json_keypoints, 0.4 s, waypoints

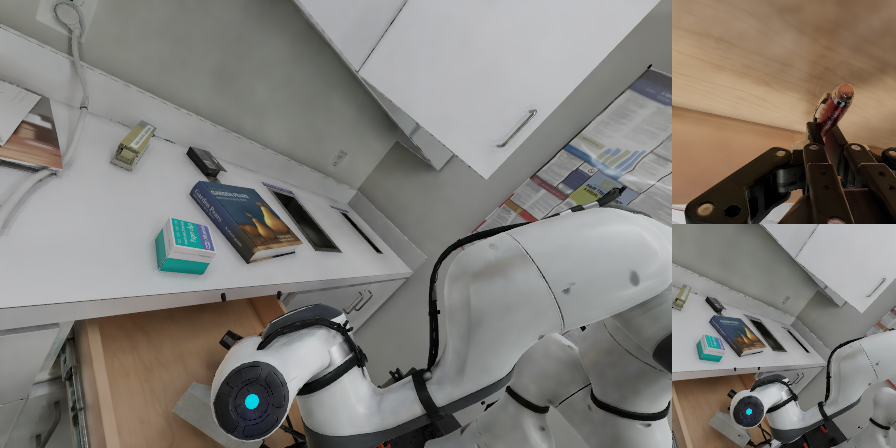R 435 274 -117, 40 -64 -65, 85 53 -1, 11. Camera 244 689 356, 46 -84 -29, -59 -53 60
{"arm": {"points": [387.8, 351.1, -38.6, 422.4, 265.6, -116.9, 448.2, 281.8, -117.2]}}

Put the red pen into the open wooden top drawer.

{"arm": {"points": [386.4, 353.1, -62.0, 425.6, 269.2, -138.9, 443.0, 279.6, -138.9]}}
